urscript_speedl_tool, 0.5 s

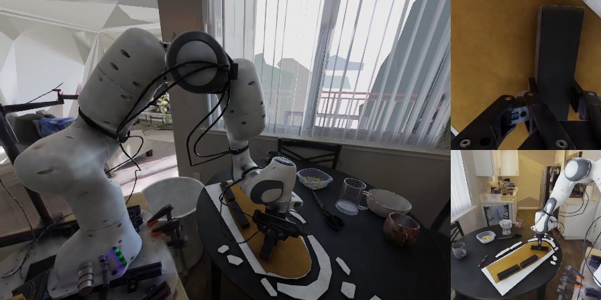R 180 600 515, -3 100 -1, -88 -2 48, 37. Camera 627, 0 39 92, 100 0 0

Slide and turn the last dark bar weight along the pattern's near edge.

speedl(in_tool([0.022, 0.030, 0.002, 0.01, -0.01, -0.59]), a=5)
rq_move(254)
